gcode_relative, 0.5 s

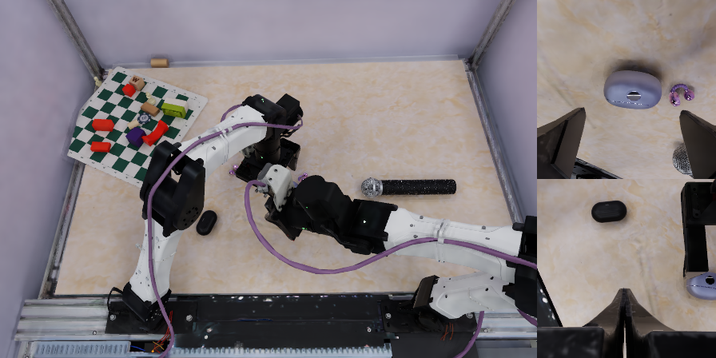R 178 38 165, 40 76 -51, 88 -48 -3, 0. L 317 10 64, -1 1 -100, 87 -49 -2, 87. Camera -156 10 960, 47 3 -88, 0 -100 -4

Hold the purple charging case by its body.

T2 G91 G1 X1.6 Y-1.4 Z-16.5 A-0.1 B0.0 C-4.5 S86.8
